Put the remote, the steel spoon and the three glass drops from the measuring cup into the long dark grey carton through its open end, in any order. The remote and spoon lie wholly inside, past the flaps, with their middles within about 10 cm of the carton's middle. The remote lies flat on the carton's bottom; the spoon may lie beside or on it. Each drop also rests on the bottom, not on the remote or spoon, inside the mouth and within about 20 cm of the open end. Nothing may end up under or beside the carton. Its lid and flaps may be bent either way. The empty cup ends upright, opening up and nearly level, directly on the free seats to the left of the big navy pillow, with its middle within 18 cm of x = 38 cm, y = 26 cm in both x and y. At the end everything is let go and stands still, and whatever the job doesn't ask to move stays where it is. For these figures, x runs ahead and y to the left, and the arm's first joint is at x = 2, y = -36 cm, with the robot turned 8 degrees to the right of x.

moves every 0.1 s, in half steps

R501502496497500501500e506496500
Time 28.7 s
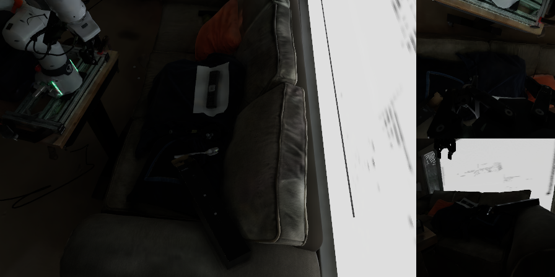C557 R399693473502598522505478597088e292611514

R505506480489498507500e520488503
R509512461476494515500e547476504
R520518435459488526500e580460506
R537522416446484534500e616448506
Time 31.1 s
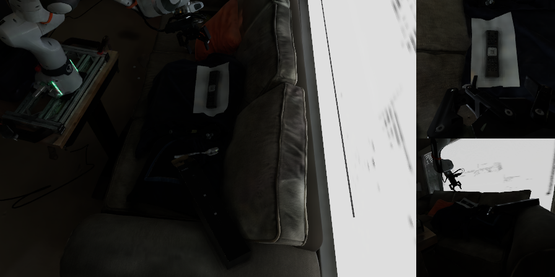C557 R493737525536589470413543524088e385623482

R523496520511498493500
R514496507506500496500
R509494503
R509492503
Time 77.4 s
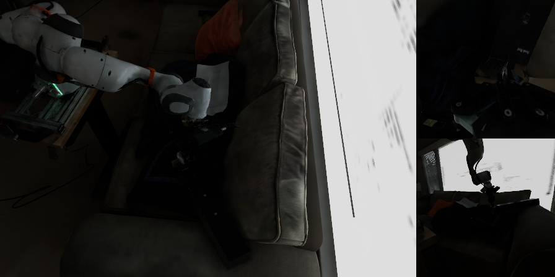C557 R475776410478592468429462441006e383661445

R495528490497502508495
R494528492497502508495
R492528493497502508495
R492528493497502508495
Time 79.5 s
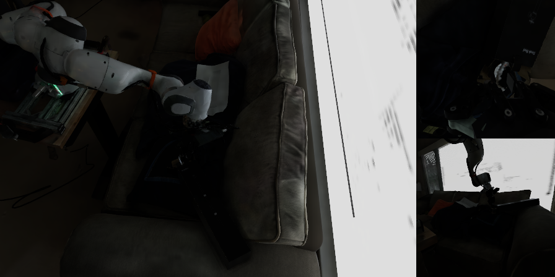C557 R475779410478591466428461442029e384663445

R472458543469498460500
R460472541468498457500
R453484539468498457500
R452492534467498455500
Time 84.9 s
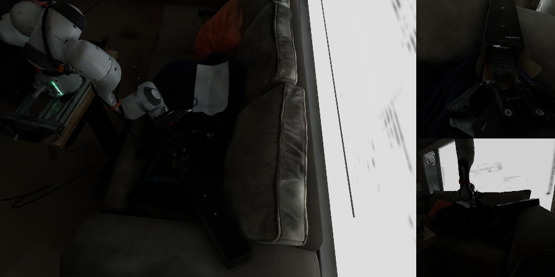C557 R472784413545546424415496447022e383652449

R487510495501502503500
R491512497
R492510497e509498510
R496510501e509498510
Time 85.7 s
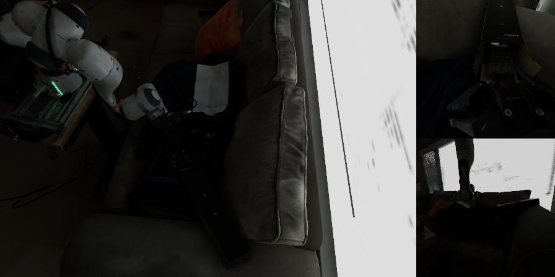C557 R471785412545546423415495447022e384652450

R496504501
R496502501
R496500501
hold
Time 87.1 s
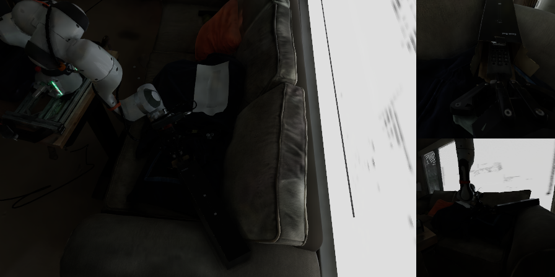C557 R470786411544547423415495448005e384652450

R530494455489496494492
R538494450488494492500e519522506
R542498447488494492500e523528508
R543502447489496490500
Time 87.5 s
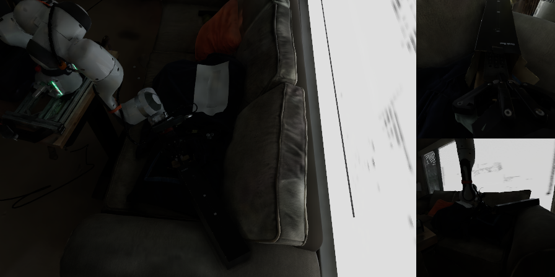C557 R472784405545542421415493448001e386652451

R545506450489496490500
R542510451491496490500
R536516455491496490500
R533518460492498491500e525540507
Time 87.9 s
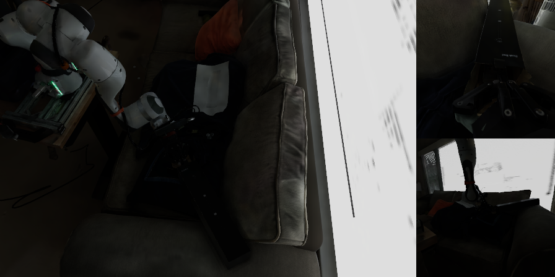C557 R476782399547538420416493447001e388654452

R526520469494498492500e528536512
R526520473494498492500
R526520475496498492500
R524522474496498494500
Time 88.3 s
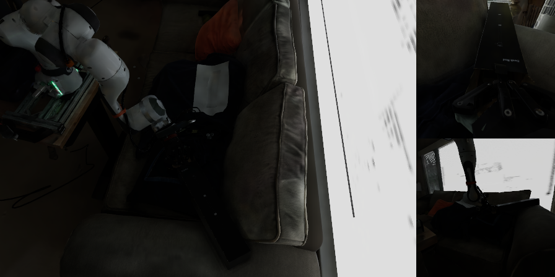C557 R478782397548534419416493447001e390655454

R522524472498498495500e521536507
R520524471496498494500e524536510
R519524477498498495500
R516524484
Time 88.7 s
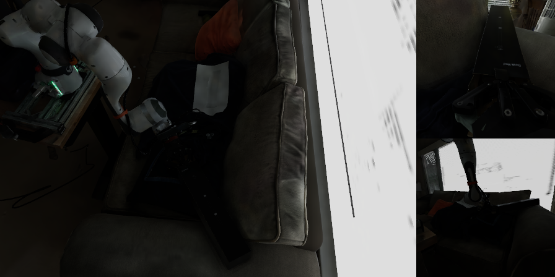C557 R479781394549532419416493446001e392656456

R513526487
R510526489
R508526490
R507524492
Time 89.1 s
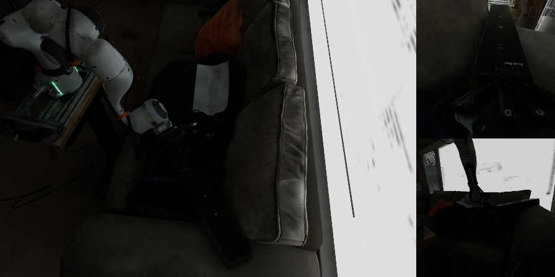C557 R480783393549532419416494446001e393658456

R506518494
R506510496
R504500499
R502492501
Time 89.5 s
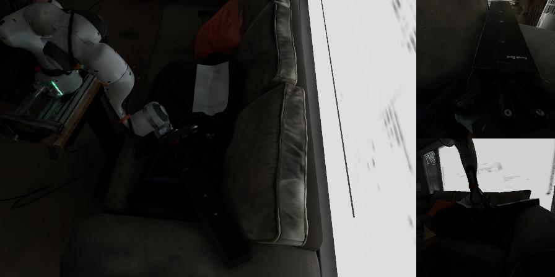C557 R481786392549532419416494446001e394661456

R501490503
R499492502
R499492502
R499492502
R499492502
R499492502
R497492501
R497492501
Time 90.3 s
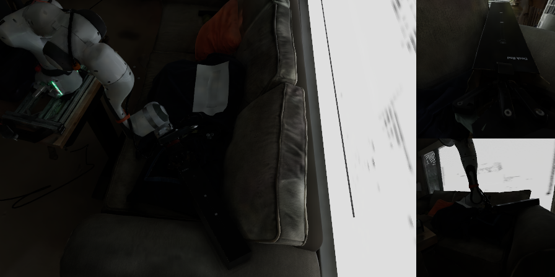C557 R481785392550531419416494446001e393661456

R497494503
R497496503
R496498505
R494500504
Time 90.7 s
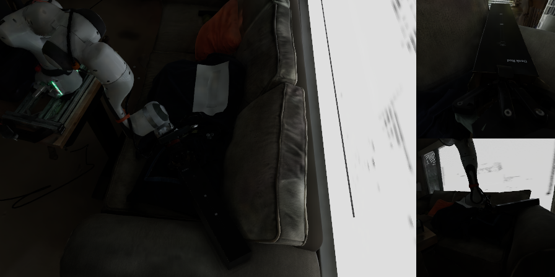C557 R481784392550531419416495446001e393660456

R494502504
R497504503
R497504503
hold
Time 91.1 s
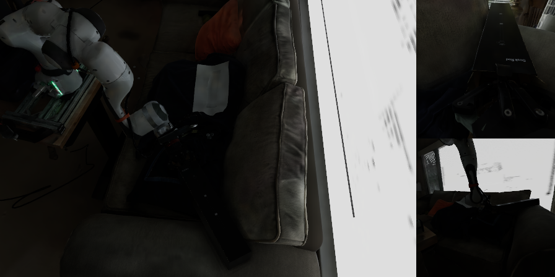C557 R481784393550532419416494446001e393659456

hold
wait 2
R492488516
R484478535
R472466558
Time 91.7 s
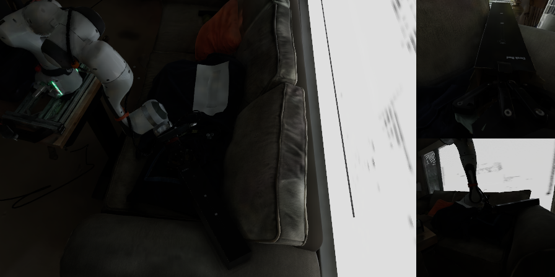C557 R480784396550532420417494445001e393658456

R463458572e503436539
R460460569e506438544
R463454572504504501500
R466448575507506504500
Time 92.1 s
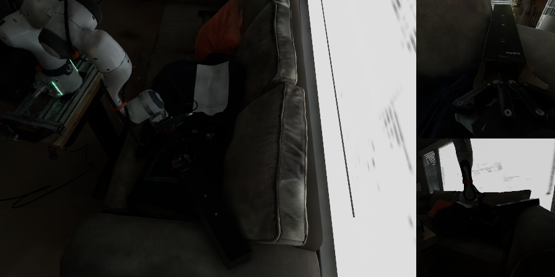C557 R476780406550534421417494445001e393650460

R467442578511506506500
R474452557509504505500
R483458556518514504500
R489464556528524503500
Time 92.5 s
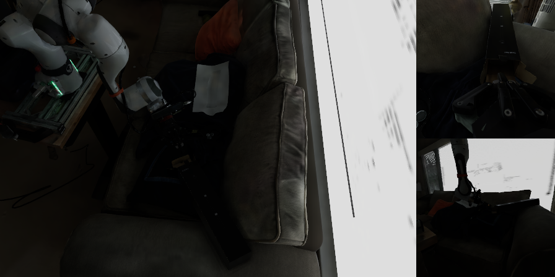C557 R473774416547541421415497448001e391641465

R503472554534532499500
R513478549537534496500
R516488535538538494500
R519498524538540494500
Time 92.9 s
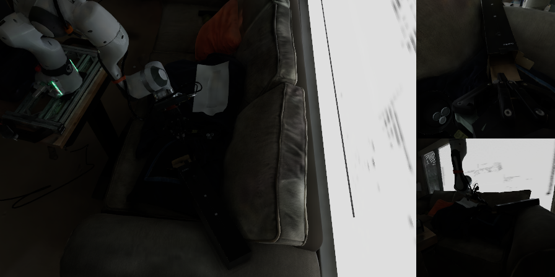C557 R474770425534554423407508464001e389636467

R526504517537542491500
R531510515537542491500
R533514515537542490500
R535518516539542490500
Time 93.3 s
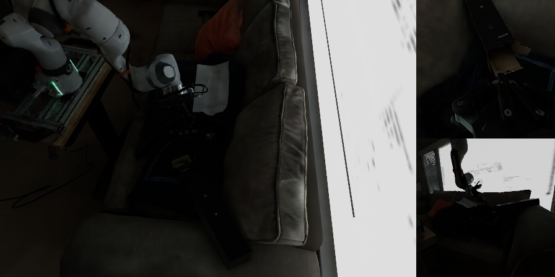C557 R476769428521565427402517487001e388635466

R537524517539542490500
R538528517540542488500
R542530519540542488500
R542530521541542486500
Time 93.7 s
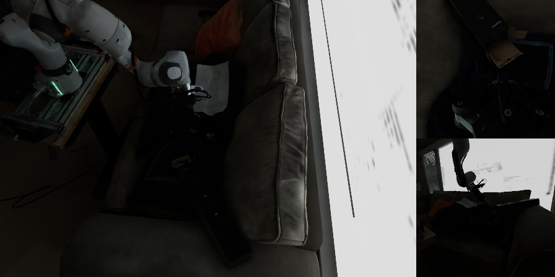C557 R479769431511576436403523511001e387637464

R543530521541540486500
R545530522539540484500
R545530524540542482500
R545532524540542482500
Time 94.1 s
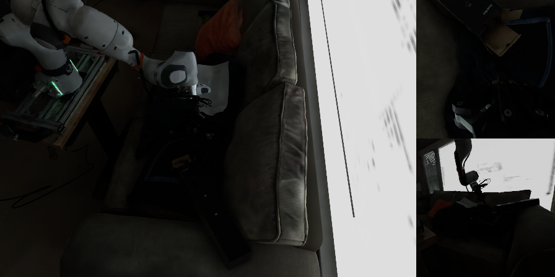C557 R484770435506586449410526534001e387641460

R546532526541544480500
R548532527539544478500
R547532529538544475500
R547532529538544475500
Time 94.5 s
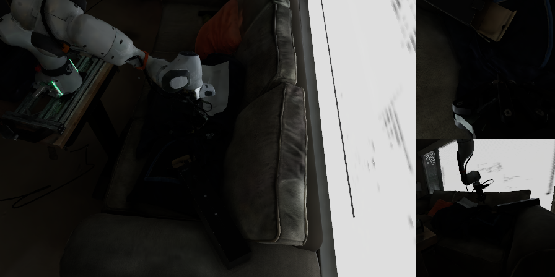C557 R488772439507593464421528555001e387645457

R547532529539544473500
R549532530539544473500
R549532530537544472500
R549532530537544472500
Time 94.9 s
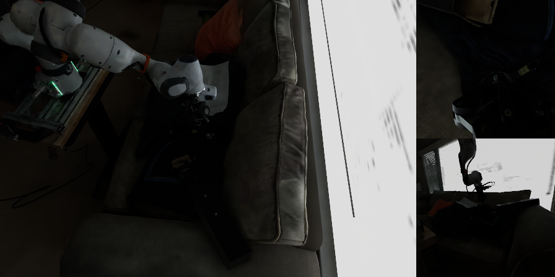C557 R494774443514596478438526574001e385649453

R548530527534540474500
R543528523531536477500
R538526519528532480500
R530522512520524486500
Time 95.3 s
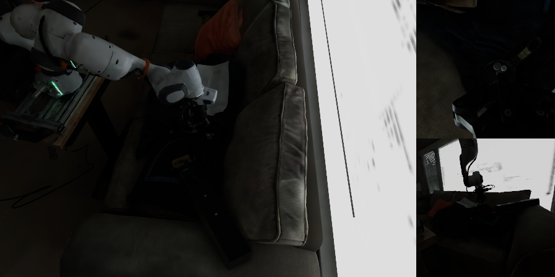C557 R498777447523597488453522585001e384653450

R526520509517520489500
R526518509517520489500
R528518510517522489500
R528518510519522488500
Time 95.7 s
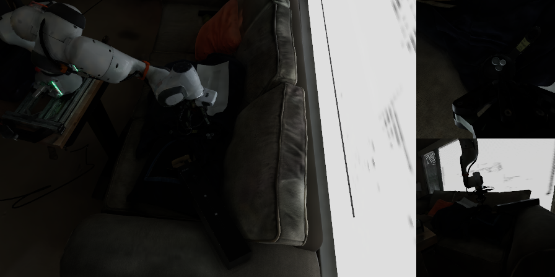C557 R500777449527596492461519590001e384654449

R525520507517520489500
R520518503513516492500
R515518499510512497500
R514516496507508498500
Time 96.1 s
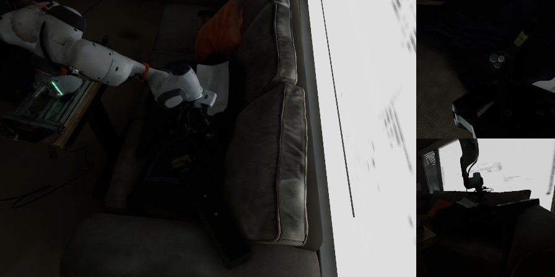C557 R501778450530595494466516593001e384656448

R514514496505506498500
R514512496504506499500
R512514496504506499500
R510512495504504499500
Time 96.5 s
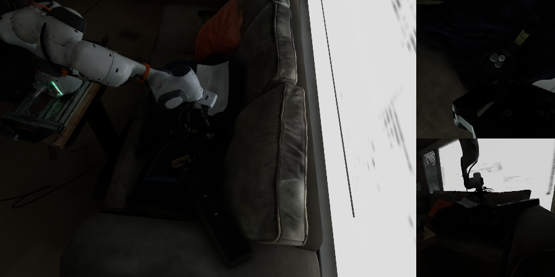C557 R502778450531595495468515594001e384657448

R509510499
R506506500
R504502501
hold
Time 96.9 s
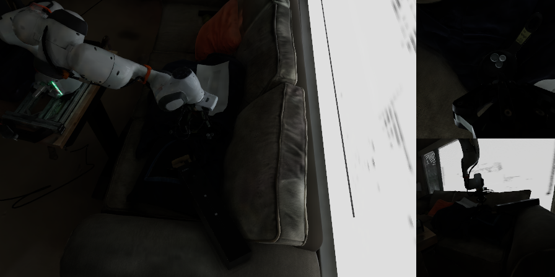C557 R503780450531595496469514594001e385659447

hold
hold
hold
hold
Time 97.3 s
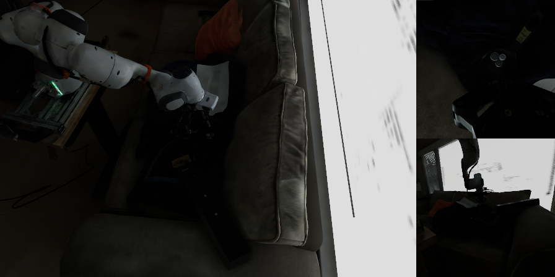C557 R503780450531595496469514594001e385659447

hold
hold
hold
hold
hold
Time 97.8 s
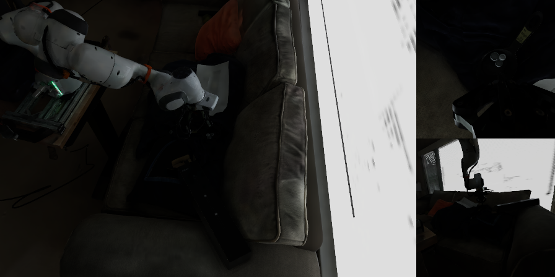C557 R503780450531595496468514594001e385659447

R498518499499500502522
R500538500499502502522
R500538500499502502520
R506546502499502502510
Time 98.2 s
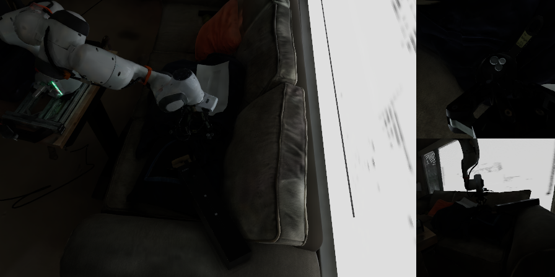C557 R502783450530595496468514594023e385660448

R511546504
R514542503
R516540501
R517536500
